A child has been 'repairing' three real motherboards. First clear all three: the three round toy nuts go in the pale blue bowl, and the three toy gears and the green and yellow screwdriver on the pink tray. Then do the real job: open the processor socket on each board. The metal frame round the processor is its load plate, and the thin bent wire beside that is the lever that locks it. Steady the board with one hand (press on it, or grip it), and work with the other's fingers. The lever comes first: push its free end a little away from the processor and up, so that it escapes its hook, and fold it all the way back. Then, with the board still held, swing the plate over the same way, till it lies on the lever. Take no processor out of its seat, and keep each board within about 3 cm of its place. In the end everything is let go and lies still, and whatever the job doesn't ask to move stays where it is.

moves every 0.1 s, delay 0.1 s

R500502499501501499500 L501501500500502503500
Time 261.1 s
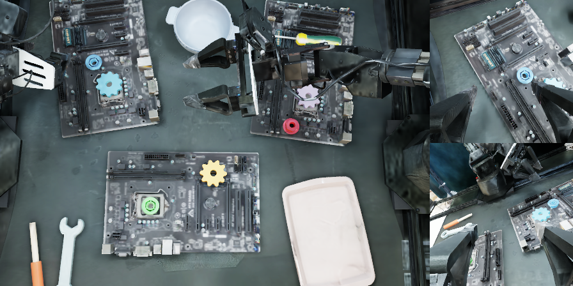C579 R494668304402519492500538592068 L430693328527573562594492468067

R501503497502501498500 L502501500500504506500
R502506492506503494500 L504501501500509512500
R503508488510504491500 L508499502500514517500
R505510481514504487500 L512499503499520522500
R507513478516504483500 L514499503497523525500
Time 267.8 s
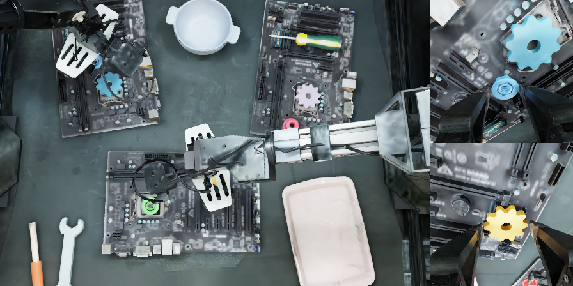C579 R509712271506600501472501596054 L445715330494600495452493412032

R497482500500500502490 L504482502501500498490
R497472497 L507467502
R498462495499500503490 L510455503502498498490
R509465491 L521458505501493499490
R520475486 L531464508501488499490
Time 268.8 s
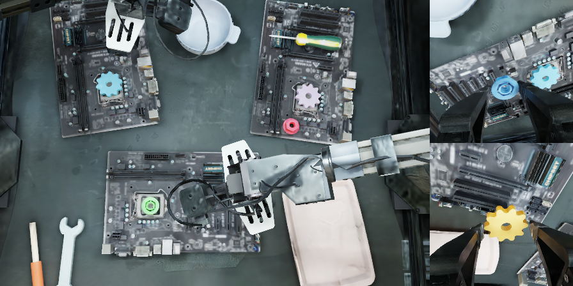C579 R527701260505600501469501595054 L469698338495600496491496400032

R567499460500488504490 L584496526503463497490
R562501463500488503490 L575496524503467497490
R557502467500488502490 L565495520503471497490
R544508475500489501490 L548499515502480497490
R533513482500491501490 L534503510502486497490
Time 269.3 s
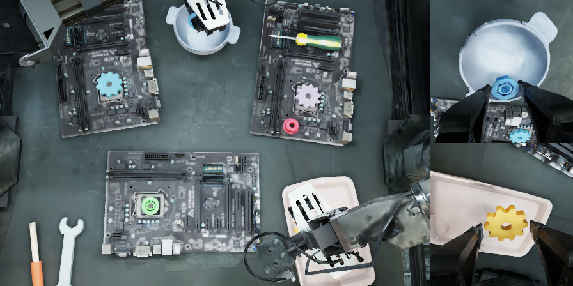C579 R554700244500600501453500588054 L500700348498600498543499410032

R520524491500495500490 L517514507502493498490
R511532496501498499490 L507523504502497498490
R505534499 L503526503
R503532500 L501527503501499499490
R501522500500500500490 L501514505
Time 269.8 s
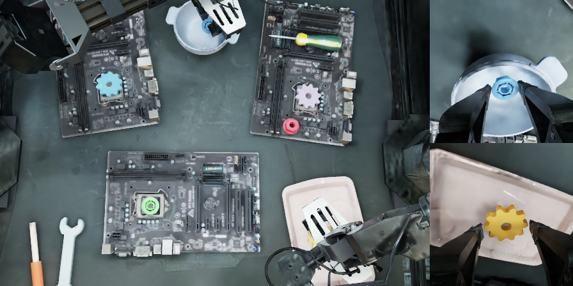C579 R561710241500600501448500585054 L505711350498600498550499413032

R498513500 L502504507502499498490
R498507500 L502497506502499498490
R500505500 L502496505502499498490
R501503500 L501495505
R500503500 L501496505
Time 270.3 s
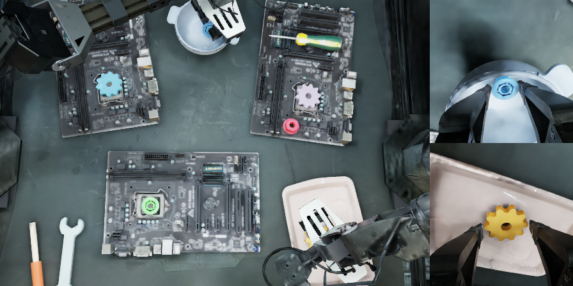C579 R561714240500600500448500585054 L506715350499600498550499413032

R500503500 L501495505
R500503501 L501495505
R500502500 L501496505
L501496505
L500495504
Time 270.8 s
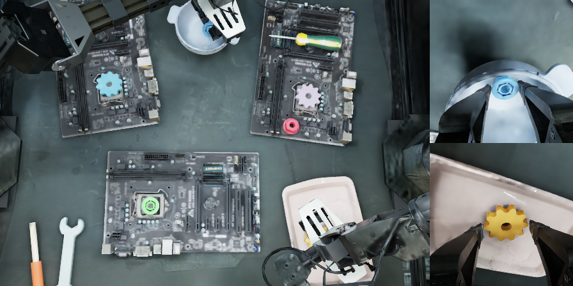C579 R561714240500600500448500585054 L506715350499600498550499413032

L500495504
L501497503
L500496502
L500496501
L500496501
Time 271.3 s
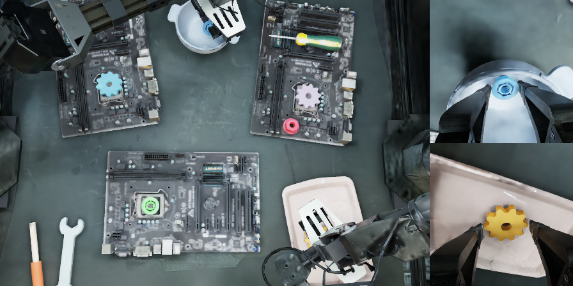C579 R561714240500600501448500585054 L506714351499600499551500414032

L501496500
L501497500
L501497500
L501496500
L501496501
L501497501
L501498500
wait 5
R500500501500500500514 L501500500500500500514
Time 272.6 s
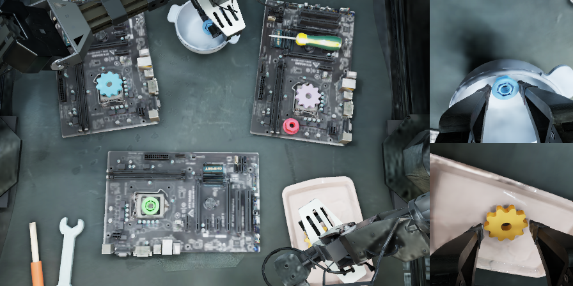C579 R561714240500600501448499585054 L506714351499600499551500414032

R500500501499500500508 L501500499500500500511
R500495500499500500506 L500495499500500500508
R501489500 L500488499
R500475502 L500471500
R499463502 L500458500
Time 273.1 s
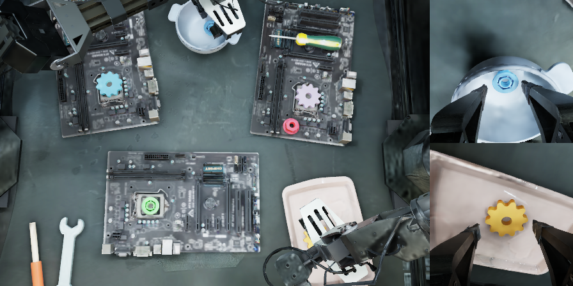C579 R561713241501600501448500586062 L506711351500600499551500414042

R495463512500501501500 L492460495501500498500
R492469522 L484469490502500497500
R488481541500504501500 L470484481504499494500
R490490532499504501500 L473497482503500496500
R490496540500506501500 L464505476504499494500
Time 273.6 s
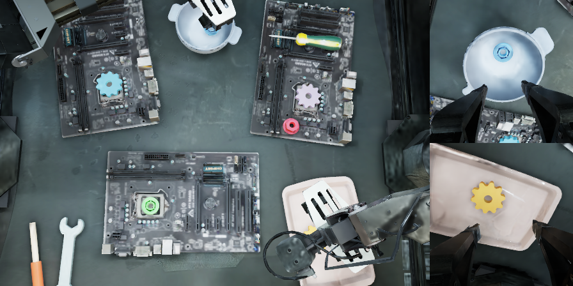C579 R559701249500600501450500587062 L500696348506600503552500414042

R490499555500507500500 L447509465506499492500
R486500574500510500500 L432508455508499488500
R485502582500511500500 L425511450509499487500
R486504580500510500500 L423518448508499487500
R487509567500508500493 L431527453507500489513
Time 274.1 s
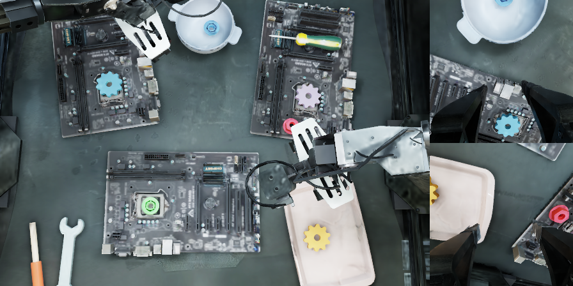C579 R553701276500600501460499592062 L475694333524596516555500416042

R487511557500506500493 L438533459506500491513
R489509539500503500489 L455532470503500496521
R491506526500502501492 L469528478501501499515
R494503514500501501495 L482523486500502502508
R496501506 L490518490499502503500
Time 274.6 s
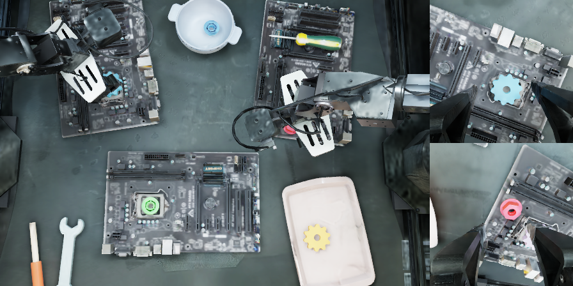C579 R549705295501600501467500594048 L456699321538589525557499418067

R497500502 L493516493498501504500
R497499501 L495516493498501505500
R497498502 L495516494498501505500
R497498502 L495516494498502505500
R498499502 L496513495498501504500
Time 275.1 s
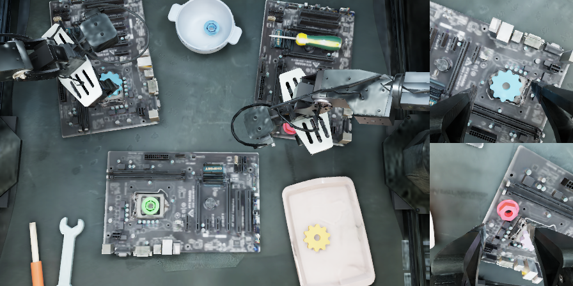C579 R549705296500600501467500594048 L455701320537589525556500417067

L497509497498501503500
L498505498
L499502499
hold
hold
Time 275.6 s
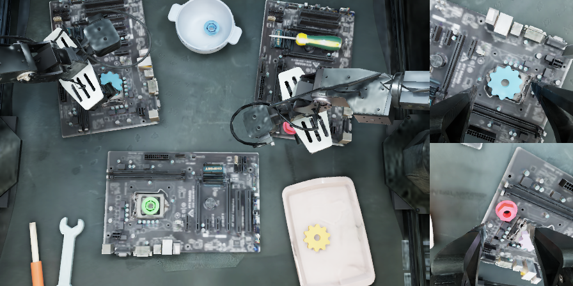C579 R548705296500600500467500594048 L454704319535591523555500417067

hold
hold
R503502501500495499500 L500503497498497500500
R505503503501491497500 L499506495496495500500
R504508503501491496500 L499511496496495501500
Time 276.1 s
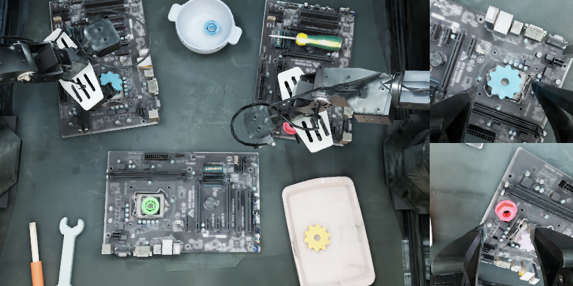C579 R549705296501600501463500593048 L454704319534591522556499417067

R502513502501493496500 L500514498497497502500
R500519501500496497500 L501519499498498503500
R500523500499498496500 L501521500498499503500
R500519499499500497500 L501515501
R500513498 L501508501
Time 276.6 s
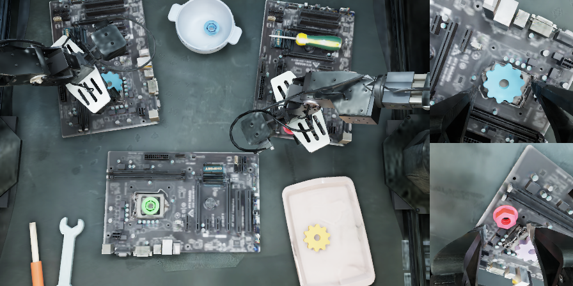C579 R549712297506600501457502590048 L454711318530593520559498419067

R500506498 L501502501
R500503499
R501502499
R501501499
R501501498
hold
R501501499
R502501499
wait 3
R501500499500500500460 L500500501501500500460
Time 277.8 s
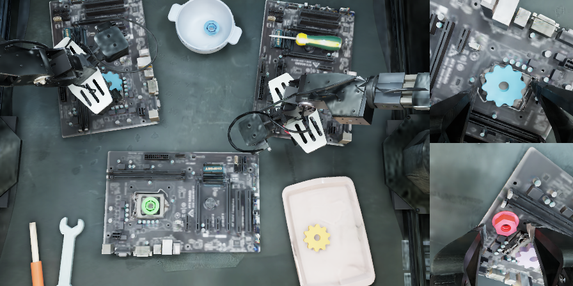C579 R549714297507600500457503590047 L454713318530594519559498419067

R501500500500500500460 L500500500500500500460
R500500500500500500467 L500500500500500500460
R500500500500500500476 L500500500500500500460
R500500500500500500476 L500500500500500500460
R500500500500500500476
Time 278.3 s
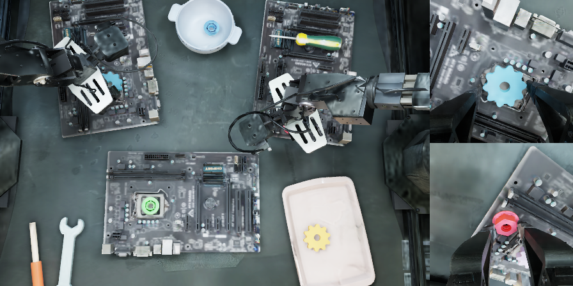C579 R549714297507600500457503590025 L454713318530593519559498420054

R498493500 L502491500501501499490
R496486500500500501490 L505482500
R496473502 L506466498501502498490
R495462503 L509454497501503498490
R490457509500502503490 L516456489501507497490
R485457514500503503490 L521465481501511497490
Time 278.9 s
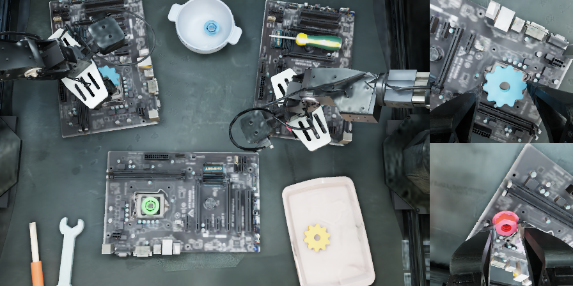C579 R549706297507600500457503590025 L454703318530593520558498419054

R475470527500506502490 L532481470501516497490
R468482535500507501490 L541493462501519497490
R458492545500508501490 L549497456502521497490
R452495552500509502490 L553498454502522496490
R447496557500509503490 L558497454502522495490
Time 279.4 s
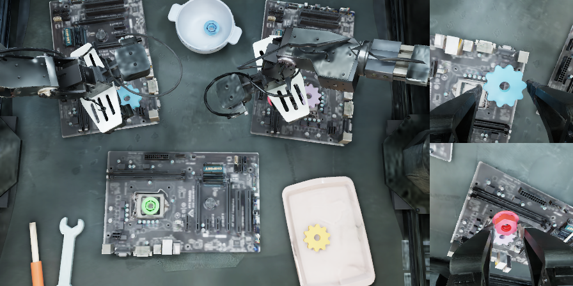C579 R537698309506600499466503594025 L469697304537592513537498407054

R446496558501508503490 L561496454501520495490
R446495559501507504490 L566496454501518495490
R446494558501506504490 L568496453501517495490
R450494555501505504490 L574495453501516495490
R454494551501504503490 L578495452501515495490
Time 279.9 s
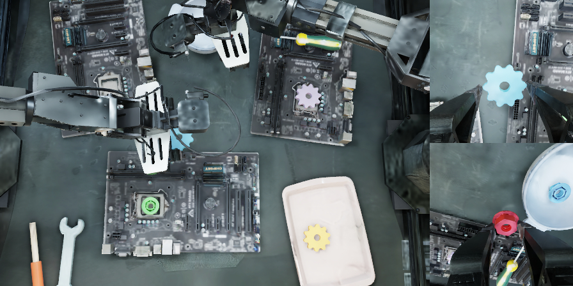C579 R513699332504600498477502597025 L495698286543590503511498401054

R463494541502503503490 L583494452500514495490
R471495534502502504490 L587493452500513494490
R480501524502501504490 L590493452500512494490
R487507516502501503490 L592491452500511494490
R496516510501500502490 L583494456500509494490
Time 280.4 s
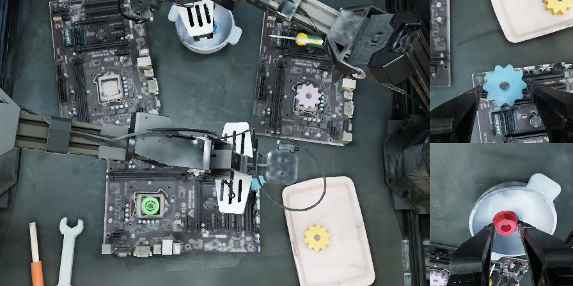C579 R500702346502600499481502598025 L531700268547588496492499400054

R500524505500500501490 L574498460500508494490
R502524504 L554507469500506495490
R501520505 L538513477499504496490
R498506505502500503490 L520518485499502497490
R496497504502500503490 L509521491
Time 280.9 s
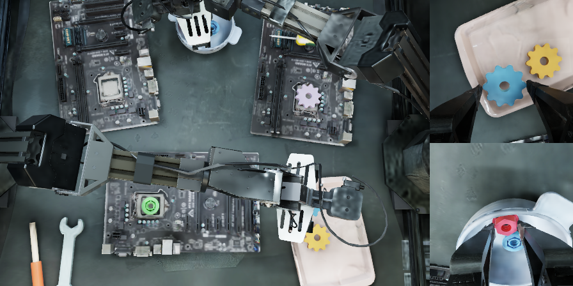C579 R499714346503600498481502598025 L556710257549587492484500401054

R496493504502500503490 L506508495500501496490
R497494504 L506497498500500496490
R497494503 L503493498
R497493503 L502493497
R498494503 L501494497
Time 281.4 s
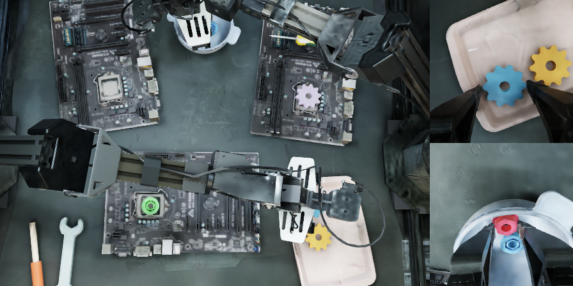C579 R499714346502600499481501598025 L558714257551586492484500401055

R498494503 L501494497
R498494503 L501494497
R498494502 L501494497
R499494502 L501494497
R499494502 L501494496
R500495501 L501494497
R500495501 L501495498
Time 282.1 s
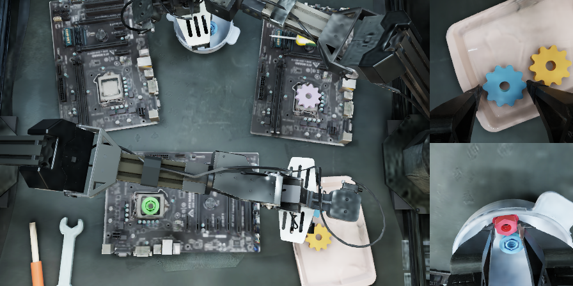C579 R499714347501600500481500598025 L558714257551586492484500401055

R499495501 L500495498
R500495501 L501495498
R500496501 L501495498
R500497501 L500496498
R500498501 L500496498
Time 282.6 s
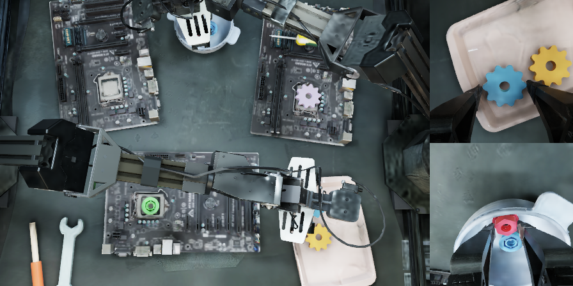C579 R498713347500600500481500598025 L558714257551585492484500401055

L500495498
L501496499
L501496501
L501496501
L501496503
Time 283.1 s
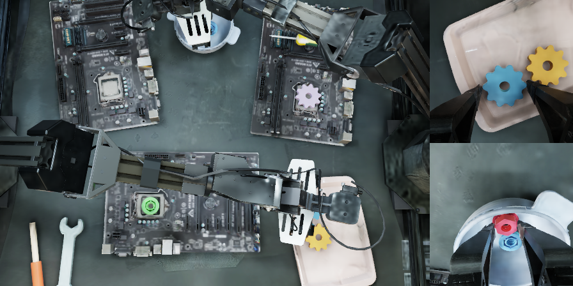C579 R499713347500600500481500598025 L558714256551585492484500401055

L501498503
hold
hold
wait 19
R500500500500500500517 L500501500500500500514
R499500499500500500517 L500501500500500500508
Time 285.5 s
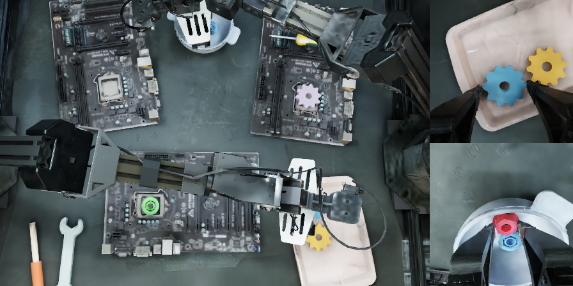C579 R498713347500600500481500598026 L558713256552585492484500401055

R500495500500500500514 L500494499500500500506
R500489499 L500489499
R500475500 L496478500
R500464500 L493467499500500501500
R505463499 L478468499500500504500
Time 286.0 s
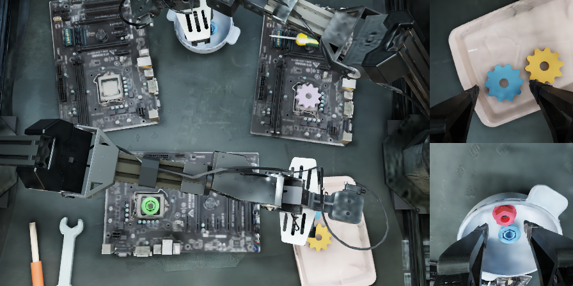C579 R498708347500600500481500598041 L557709256551586492484500401062

R511466499500501500500 L465476499501501506500
R525479498500503500500 L444489498502502511500
R540491497500505499500 L429499498503502514500
R558501496500507499500 L417505497503503517500
R571505495499509499500 L412505494503504517500
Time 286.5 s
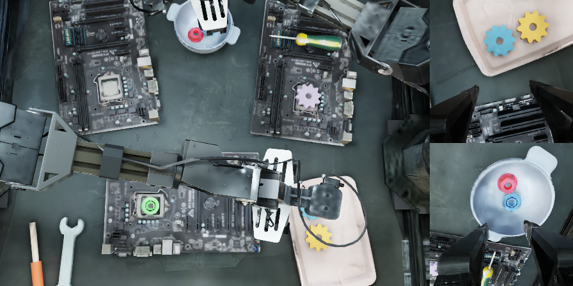C579 R508696346500600501484499599041 L538700258540591493484500401062

R579506494499511499500 L409506494504504518500
R584508494499513499500 L407508495504504519500
R583512491499514499500 L408509496504505519495
R582516491499515499500 L409511497505505519495
R571521491498514498505 L420515498504505517492
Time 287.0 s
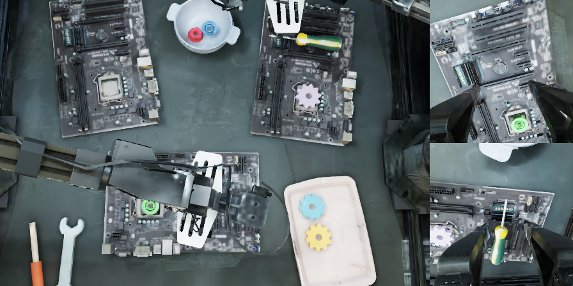C579 R542695345498600502500498600041 L502699257518598496479500402059

R561525492498513498505 L430517498504504516494
R543524492497509498506 L448517499504503512492
R529521493497507498500 L462516499503503510495
R516517494497504498500 L477514498502502507500
R508514495497502498500 L485512499502502505500
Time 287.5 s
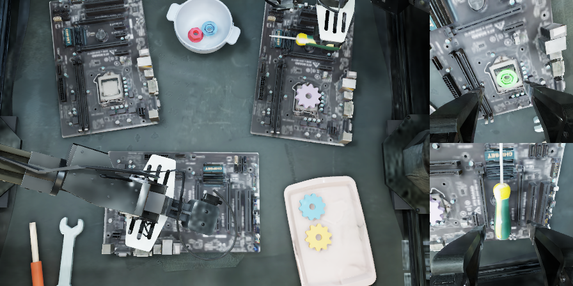C579 R562699343498600503514498599048 L481701256504600499475500403049

R504512495497501498500 L489510498501501504500
R503511495497501498500 L490510499501501504500
R503511495497501498500 L491511499501501504500
R503512495497501497500 L491511499501501504500
R502510496498501498500 L493509498501501503500
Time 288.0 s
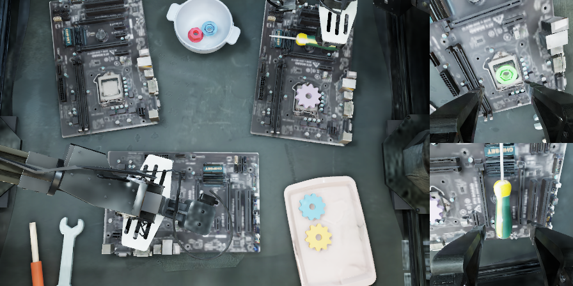C579 R563700343498600502515498599048 L479702256502600499475500403049

R502508497 L495508499501501503500
R501505499 L497506499
R500503499 L499504500
L499502501
hold
